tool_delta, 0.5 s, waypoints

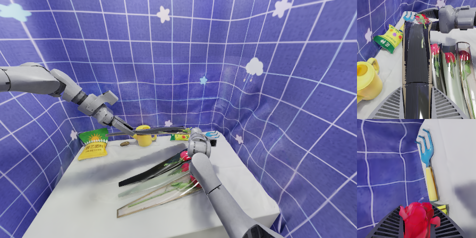R 111 505 681, 8 43 90, -12 90 -42, 43. L -241 389 542, 60 78 19, 42 -10 -90, 47. Base. Camera 619, 0 51 86, 100 0 0

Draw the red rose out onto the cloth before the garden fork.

R500500500500500500496 L500500500500500500457 B500500500
